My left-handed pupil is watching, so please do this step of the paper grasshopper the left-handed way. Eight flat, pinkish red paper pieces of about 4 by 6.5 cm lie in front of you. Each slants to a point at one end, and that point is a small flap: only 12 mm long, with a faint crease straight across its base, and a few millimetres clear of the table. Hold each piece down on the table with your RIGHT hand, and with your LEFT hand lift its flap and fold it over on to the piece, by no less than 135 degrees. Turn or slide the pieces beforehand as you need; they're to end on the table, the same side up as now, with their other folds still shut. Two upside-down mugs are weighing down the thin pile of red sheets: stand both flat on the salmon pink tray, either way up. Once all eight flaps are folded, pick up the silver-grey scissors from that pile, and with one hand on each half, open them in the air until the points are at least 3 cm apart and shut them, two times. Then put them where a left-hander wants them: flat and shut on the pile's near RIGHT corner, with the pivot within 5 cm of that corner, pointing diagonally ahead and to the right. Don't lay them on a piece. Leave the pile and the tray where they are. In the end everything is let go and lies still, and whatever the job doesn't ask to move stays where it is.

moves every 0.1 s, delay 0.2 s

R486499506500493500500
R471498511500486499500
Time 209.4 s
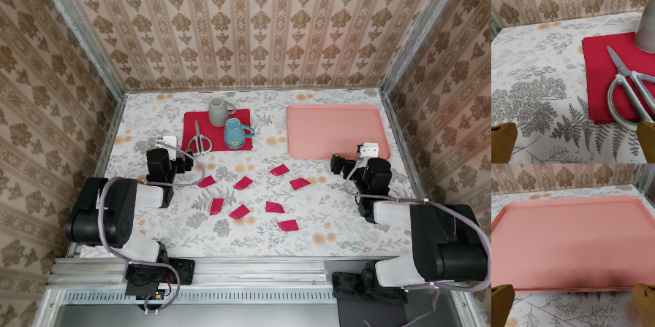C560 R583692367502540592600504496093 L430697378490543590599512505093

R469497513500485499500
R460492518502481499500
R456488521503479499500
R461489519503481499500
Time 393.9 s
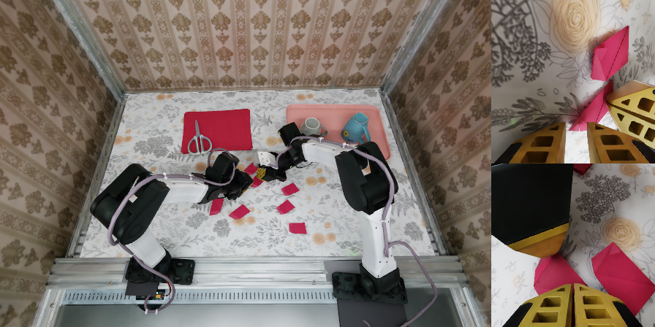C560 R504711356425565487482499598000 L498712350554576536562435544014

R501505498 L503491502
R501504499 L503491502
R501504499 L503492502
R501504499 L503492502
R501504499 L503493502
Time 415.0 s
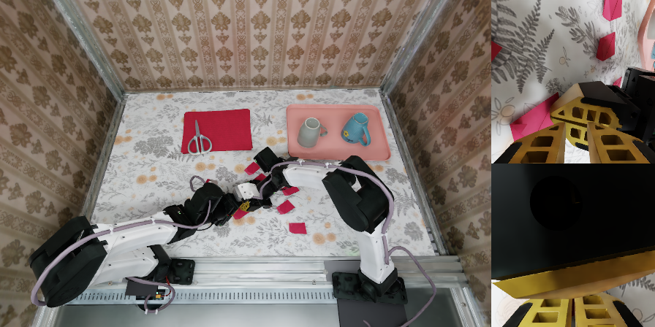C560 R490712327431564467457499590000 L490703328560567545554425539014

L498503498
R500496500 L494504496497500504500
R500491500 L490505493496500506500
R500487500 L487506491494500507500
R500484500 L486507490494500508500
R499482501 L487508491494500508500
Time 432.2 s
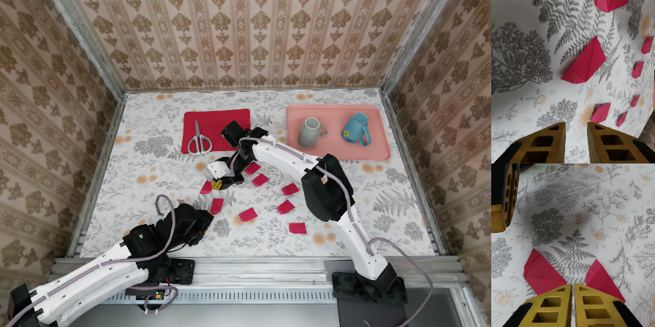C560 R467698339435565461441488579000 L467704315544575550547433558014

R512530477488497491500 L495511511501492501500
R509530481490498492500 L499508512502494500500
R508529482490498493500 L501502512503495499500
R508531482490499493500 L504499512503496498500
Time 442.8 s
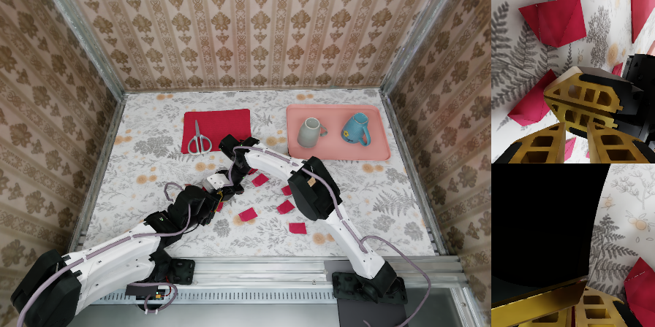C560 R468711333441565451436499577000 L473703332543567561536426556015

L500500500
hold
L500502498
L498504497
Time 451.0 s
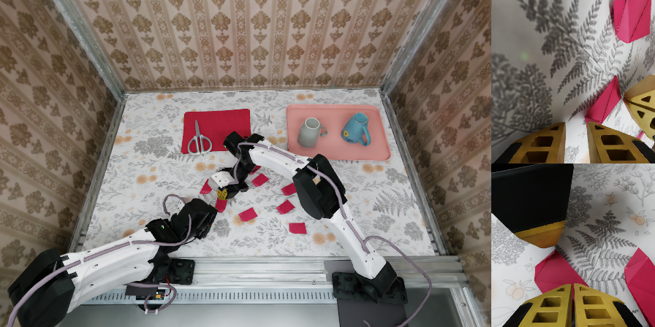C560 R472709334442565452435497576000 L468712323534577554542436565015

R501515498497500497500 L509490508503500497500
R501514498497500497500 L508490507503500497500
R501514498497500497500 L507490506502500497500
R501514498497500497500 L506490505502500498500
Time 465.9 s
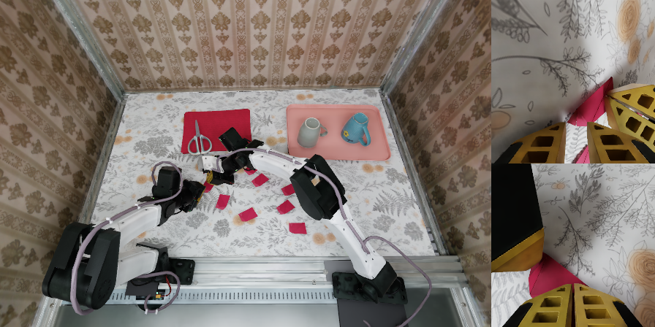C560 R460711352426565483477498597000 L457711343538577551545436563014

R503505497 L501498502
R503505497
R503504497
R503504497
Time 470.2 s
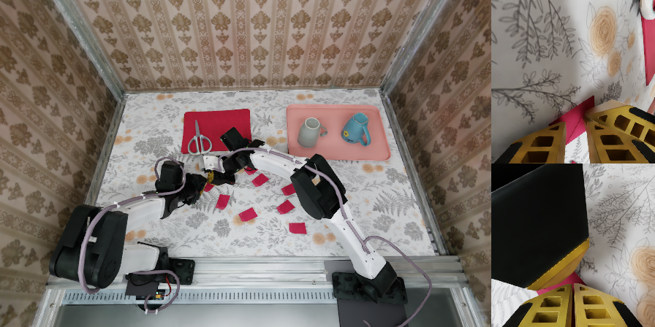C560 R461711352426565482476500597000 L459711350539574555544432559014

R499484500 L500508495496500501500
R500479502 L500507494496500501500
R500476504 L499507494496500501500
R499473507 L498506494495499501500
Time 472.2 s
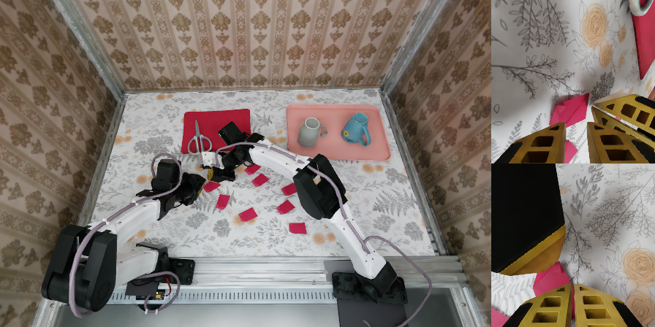C560 R461707353429567481476502597000 L458706347539575553544434561014

R500494499 L499500497
R500494498 L499501498
R500494498
R501495499
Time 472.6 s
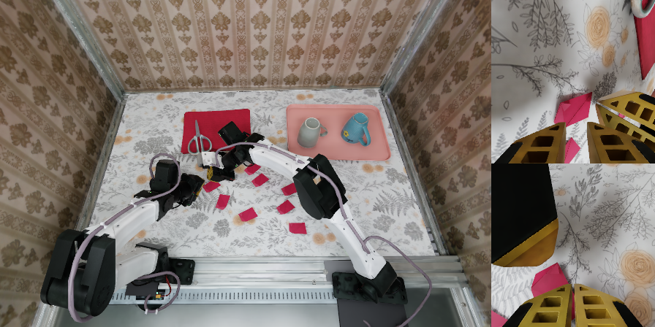C560 R461707353428567482476501597000 L457705346538576553545435562014

R501496499
R501498499 L502499500
R501501498
R501503498
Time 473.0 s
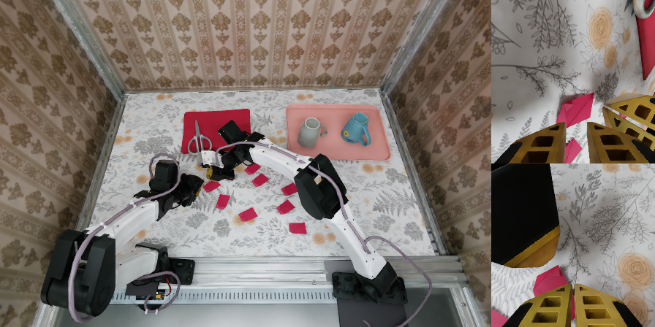C560 R461705353427566482476500597000 L457706346538576552545435562014

R501504498
R502504499
R502504499
R501503499
R501503499
R501502499
R501502499
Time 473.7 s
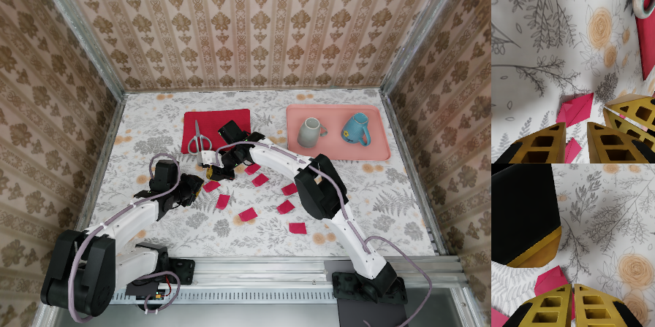C560 R461705353427566482476500597000 L457705346538576553545435562014

R505495499493506500507 L499494503499503502500
R509487500488512501507 L498490505498505506500
R516479501484517502508 L497489511497508509500
R519472506484521504506 L494493516496509511500
R521470509484522505507 L490503516494509513500
R521472510483522506500 L487509515492509514500
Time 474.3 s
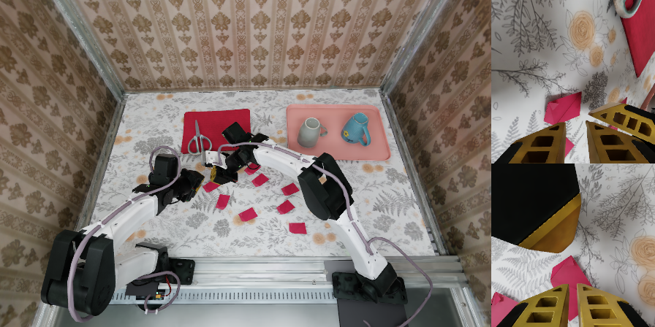C560 R466704350428566481486514598006 L457701349538577551550436559014

R520475509483522506506 L487510515493510514500
R520478507482522505505 L486509517493510514500
R521477507482522505507 L486509517494510514500
R520476508483522505500 L485509517493509515500
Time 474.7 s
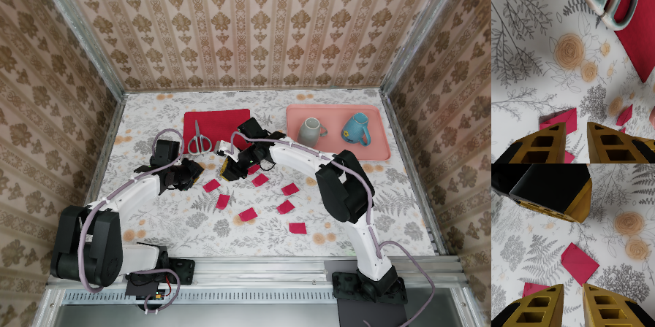C560 R474697352423562486508531595014 L455701355535583544561444557014

R521475508483522505506 L484510516493509515500
R522476508483522505500 L483510516493509516500
R522477508483522505506 L481511515493509516505
R523478508482522505505 L481512515492509517505
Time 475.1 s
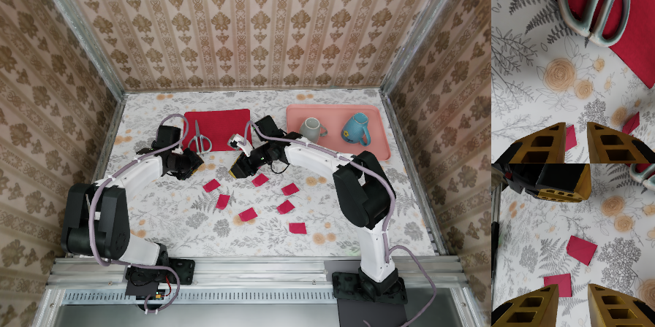C560 R483691352420560492528549583022 L454700363531587539571452551014

R523479508482521505507 L481513515492508517500
R523479508482521505505 L481513514492508517500
R523480507482521504505 L480513513491508517500
R523480507482522504500 L479513513491508517500
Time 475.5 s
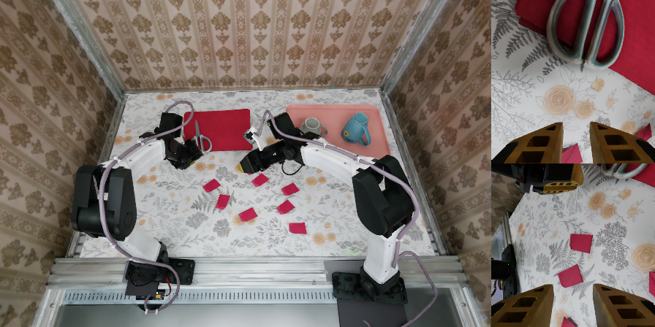C560 R492685353418557498543564564031 L451700370524591534580461546019

R524480506482522504500 L479513514491508517500
R525481506482522503500 L479514512490509517500
R526483507482522503500 L479514512490509517500
R527485506481522502500 L478514511490509517500
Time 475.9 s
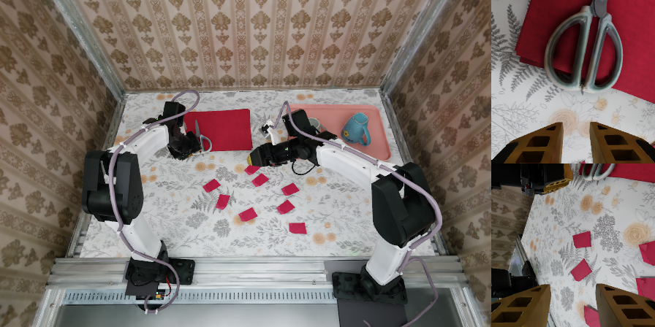C560 R500678354417555506553575541034 L449700377517594529588472539019

R527490504480521501500 L478515509490508516500
R524493503481519500500 L479515507490507515500
R521497502483517499500 L480515504490505514500
R515502502487512498500 L482515498491503512500
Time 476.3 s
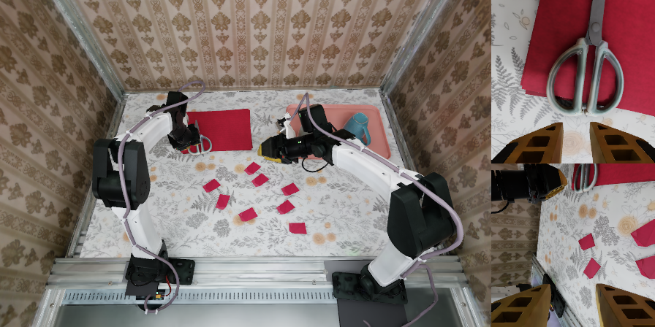C560 R507671355417554513555581517034 L446700384509596526593482532019

R514504502489511498500 L483515497491503511500
R513504503491510497500 L484515497491503510500
R513502504492510497500 L485514500492503510500
R513500504493510497500 L485514499492502509500
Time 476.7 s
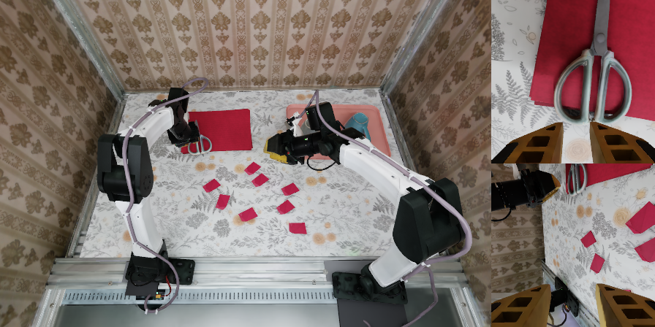C560 R511669355418555515556583501034 L444700387504597523595489528019

R513500505493509498500 L485514498492502509500
R513500505494509498500 L486515499492502509500
R512500506495508498500 L486515498492502509500
R508501505496506497500 L486515496493501508500
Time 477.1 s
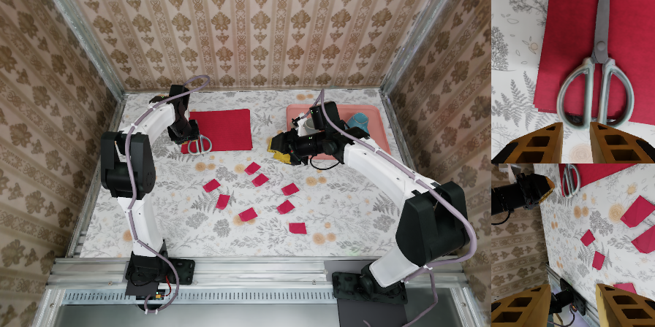C560 R514668355419556516556583492034 L443700389502597522596492525019

R506502505498505497500 L487515494493500507500
R505502505499504497500 L488514493493500507500
R504501506500504497500 L488514493493500506500
R504501506500504497500 L489514493493500506500
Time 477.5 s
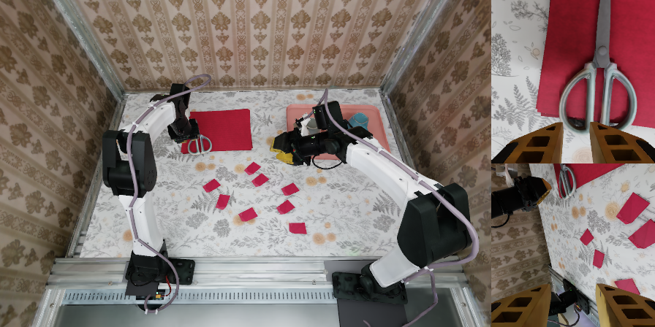C560 R516668355419557516555582487034 L443700390500598522597495524019

R504501506501503497500 L490513494494499505500
R503500506501503498500 L492508496496499503500
R502499505 L495502498
R501498504 L498499500
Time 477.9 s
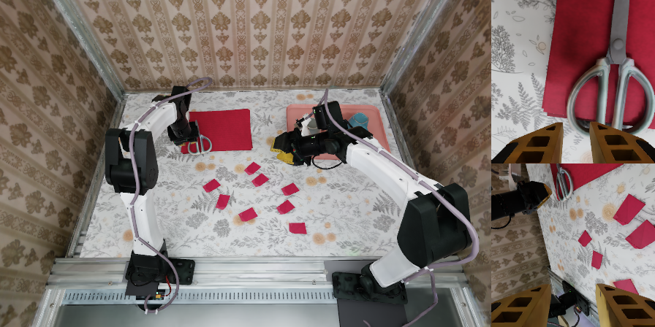C560 R516669355421558518556581485034 L441704388496599516597500524019

R500497503
R500497503
R500497502
R499497502
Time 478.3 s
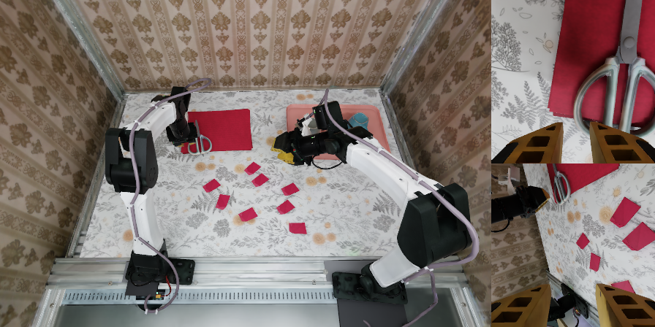C560 R517669356422559519557580484034 L439704388495599515597501525019

R499497501
R499498501
hold
hold
hold
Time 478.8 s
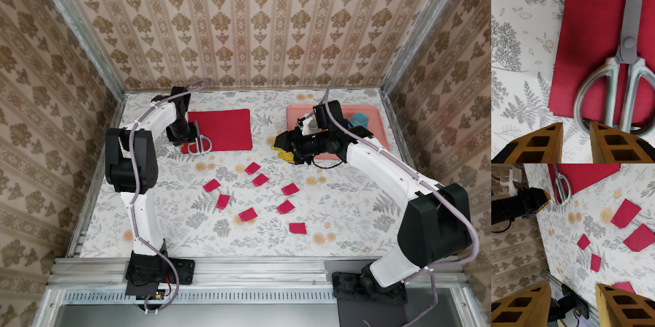C560 R517669356422559519557581484034 L439704388495599515597501525019

L501506499
L501512498
L501513498
L501517496
L501518499
L501518500
L501518501
L501517500
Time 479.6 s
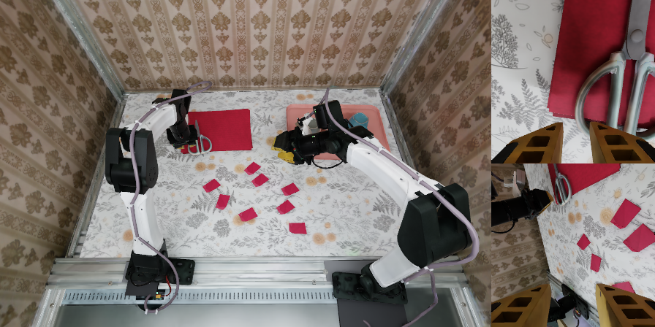C560 R517669356422559519557581484034 L439706387495599514597501525019

L501518499
L501518499
L501518499
L501516499
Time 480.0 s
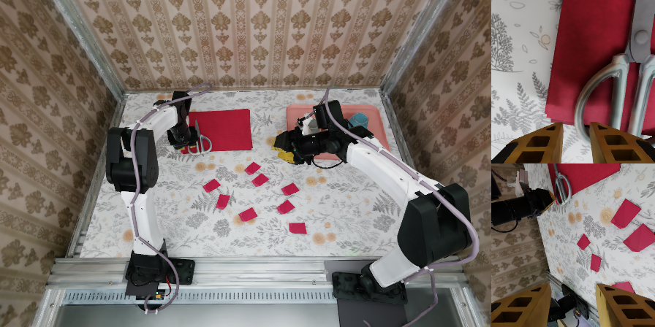C560 R517668356422559520557581484034 L439709387495599515597501525019

L501513499
L501511499
L501511499
L501511499
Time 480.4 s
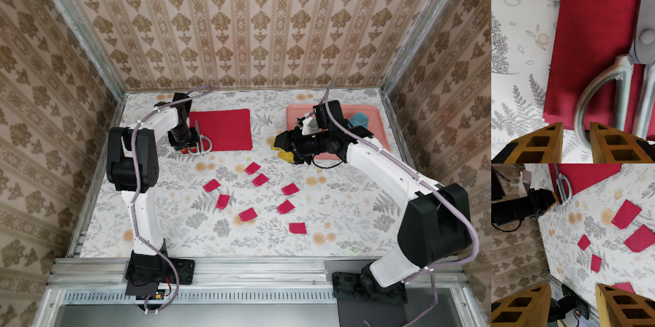C560 R517668356422559520557581485034 L439710387495599515597501525019

L501511498
L501509498
L501505499
L501501501
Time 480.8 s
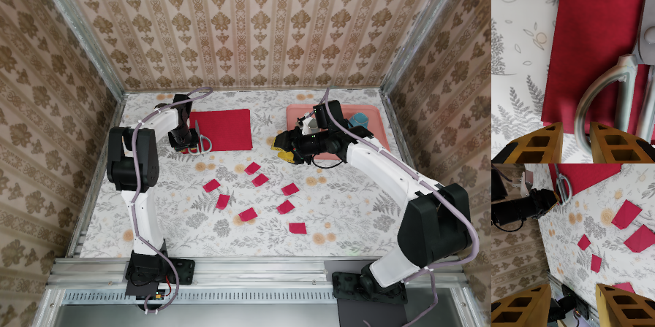C560 R517668356422559520557581485034 L439712387495599515597501525019

hold
hold
hold
hold
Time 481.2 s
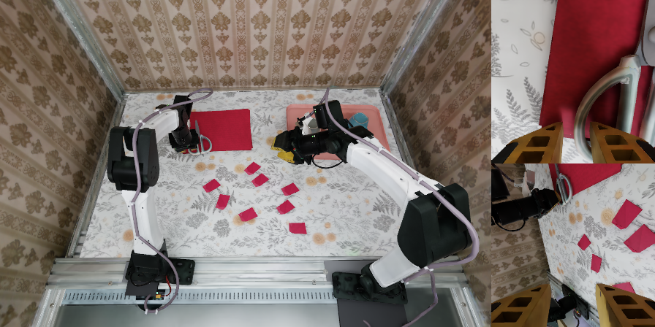C560 R517668356421559520557581485034 L439713387495599515597501525019

R497502501 L501500499500500500481
R495504501 L501500499500500500481
R493506502 L501500499500500500491
R493508503 L500500499500500500491
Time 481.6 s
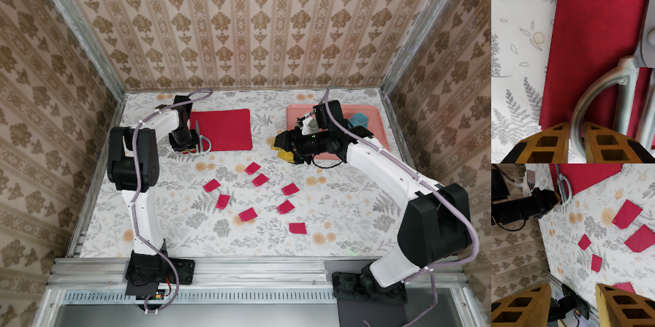C560 R517668356421558520557581485034 L439713387495599515597501525009

R492511503 L500496499500500500491
R490514502 L500493499
R489516502498500498500 L500482499
R489519503497500498500 L500471499
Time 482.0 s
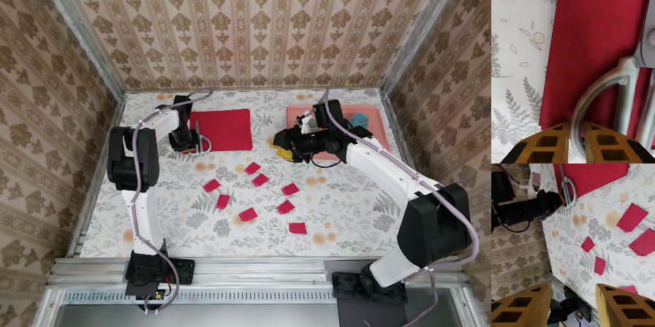C560 R515667357420557521555582487034 L439713387495599515597501525009

R490522504496500497500 L511464495500504494491
R491523504496501497500 L521458490500508488491
R491522505497501497500 L533458486502512483491
R491520505498501497500 L541456483504514480491
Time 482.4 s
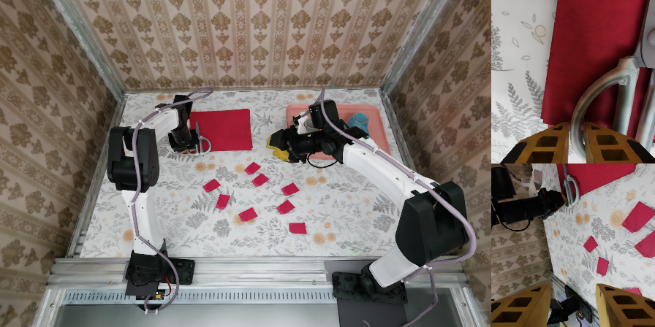C560 R513668357420556520555583487034 L440712385496599512597501524009

R493520505498502497500 L537461485504512484491
R493521505497502497500 L541467481503513483491
R493521505497502496500 L544471480502513482491
R494522504497502496500 L536473482502511484491
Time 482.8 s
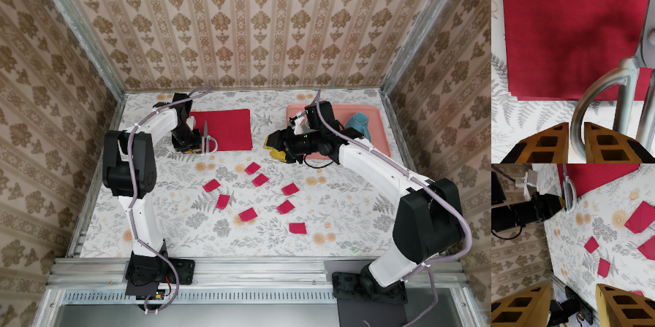C560 R511669358419555520554583488034 L448706382511599512598487515009

R493523504497502496500 L540469484504512482491
R493521505498502496500 L543467483505513480491
R494522504497501496500 L538468486505511482491
R494523504497501496500 L541467487506512481491
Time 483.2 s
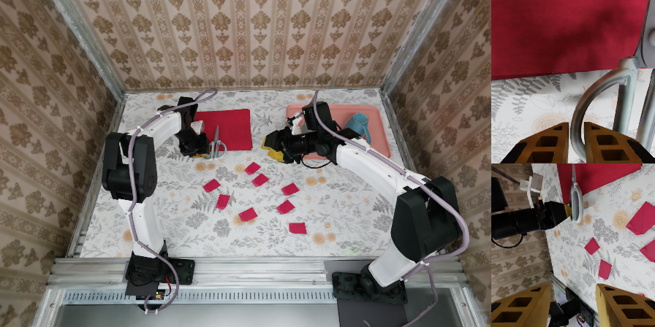C560 R509670358419556520554583488034 L458706375525597507597475507009

R494522504497502497500 L540467490507511481491
R493520504498502497500 L539468489507511481491
R494519504498501497500 L531468494507509485491
R495521503497501496500 L528468497507508486491
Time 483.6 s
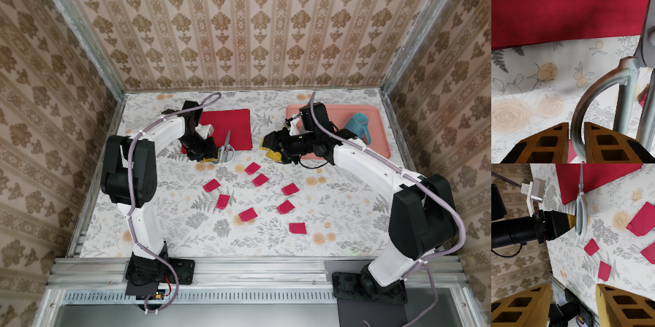C560 R508671358419556520554583487034 L467704369537593503593463499009

R496522503497502496500 L526469498507507486491
R496520503497502496500 L526469497507507486491
R496519503498502496500 L525470496507507487491
R496520503497501496500 L523470497508507488491
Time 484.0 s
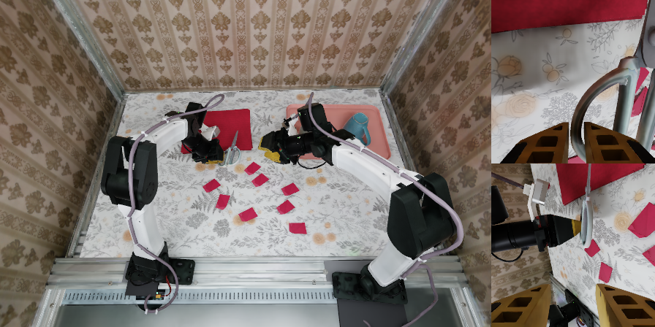C560 R507672359419555520554583487034 L473703367544590500590456495009

R496520503497501496500 L521470498508507488491
R496520503497501496500 L520470498508506488491
R496518503498501496500 L520470498507506488491
R496517503498501497500 L519470498507506489491
